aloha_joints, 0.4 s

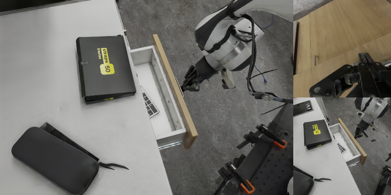R joints -42 35 29 -130 61 160 -112, 526 -53 -125, 29 47 -83, -60 77 22, 0. Camera 313 380 632, 33 -36 -87, -73 -68 0
[-0.737, 0.607, 0.507, -2.271, 1.070, 2.792, -1.952, 0.00]

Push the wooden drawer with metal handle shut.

[-0.573, 0.711, 0.557, -2.129, 1.095, 2.881, -1.808, 0.00]
